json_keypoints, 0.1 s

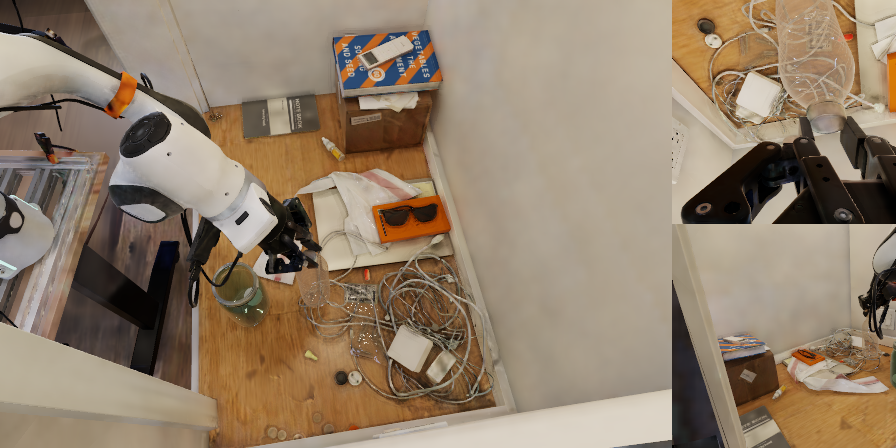R 684 -107 259, 54 -9 -84, 15 99 0, 28. Camera 731 -393 946, -1 45 -89, 100 2 0
{"arm": {"points": [620.2, -96.7, 360.2, 680.8, -130.6, 259.5, 688.1, -83.6, 259.3]}}

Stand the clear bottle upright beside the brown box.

{"arm": {"points": [651.9, -54.2, 388.5, 715.3, -83.3, 288.1, 719.3, -36.2, 288.1]}}
